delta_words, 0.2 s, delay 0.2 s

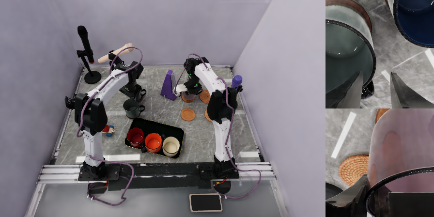R 212 758 567, 0 100 -5, -48 4 87, 8. L -146 737 514, -19 96 21, 51 -8 86, 30. Camera 858, 2 86 51, 100 -2 0

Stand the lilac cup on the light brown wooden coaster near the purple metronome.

R down 9 away 6 tipaway 2 close 8 L right 0 tipaway 0 open 1
